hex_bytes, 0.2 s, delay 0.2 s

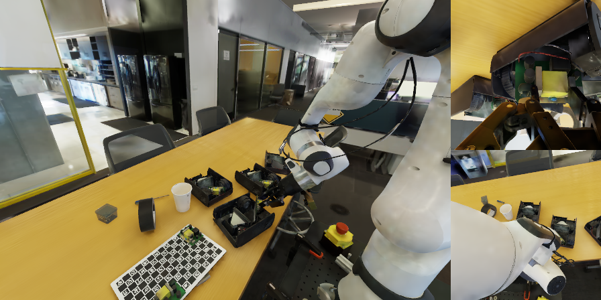R 172 509 597, -70 71 11, -15 1 -99, 35. Camera 603, 2 42 91, 100 -4 0

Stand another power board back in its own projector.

82A802827800800800FEA
